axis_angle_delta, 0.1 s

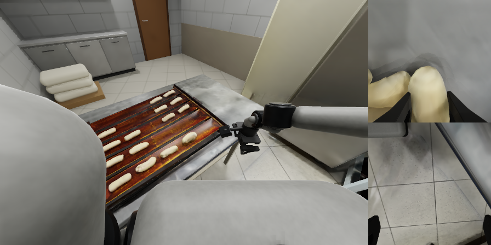R 361 -192 123, 3 -2 -100, 100 -1 3, 89. L 84 606 41, 1 0 -100, 0 -100 0, 30. Base. Camera 64 59 568, 69 0 -72, 0 -100 0

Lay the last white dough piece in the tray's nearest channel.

right rotation: 0.59 -0.07 0.81 0.1
left position: 0.2 0.0 0.2; rotation: 0.28 -0.20 -0.94 0.3; gripper: 2.8
base: 0.0 0.0 0.0
